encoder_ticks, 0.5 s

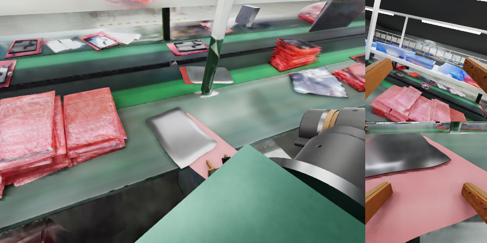R joints 61 -67 33 116 -88 -79 -83, 229 -390 18, 87 -33 -37, -35 -94 0, 72. L joints -157 -6 44 -143 91 -93 113, 225 494 651, 96 -2 28, -10 -95 30, 72. Base. Head -41 50. Camera 90 -41 612, 47 -47 -75, -65 -76 6
2739,1280,2420,3363,1046,1148,1108,72,262,1982,2546,422,3086,989,3332,72,0,0,2048,1583,2617

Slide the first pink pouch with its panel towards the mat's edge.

2717,1322,2412,3399,1050,1177,1149,60,262,1982,2546,422,3086,989,3332,72,0,0,2048,1583,2616
